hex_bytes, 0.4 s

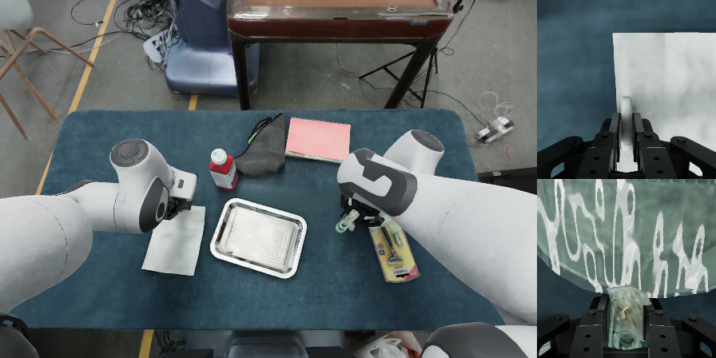R 232 789 211, -24 94 -23, 68 -1 -73, 22. L -260 801 256, 0 100 0, -13 0 -99, 9. Camera 860, 0 92 39, 100 0 0

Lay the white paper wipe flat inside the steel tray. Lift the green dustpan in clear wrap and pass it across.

7D280676E9067FEADAFFE8138995FF7FE80DACBFFF
